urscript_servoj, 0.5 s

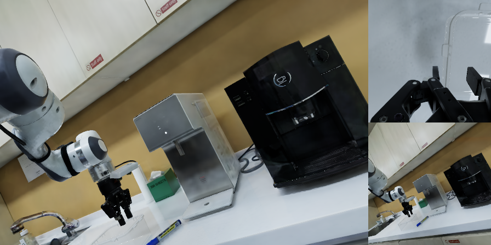R joints 15 34 14 -87 -8 118 -64, 625 307 81, -3 -1 -100, -100 -7 3, 44. Camera 31 -296 272, 93 36 3, 33 -82 -46
servoj([0.2539, 0.5897, 0.2515, -1.5148, -0.1451, 2.0656, -1.1121])
rq_move(128)

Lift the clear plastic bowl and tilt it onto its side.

servoj([0.2622, 0.6113, 0.2439, -1.5354, -0.1605, 2.1339, -1.0826])
rq_move(129)
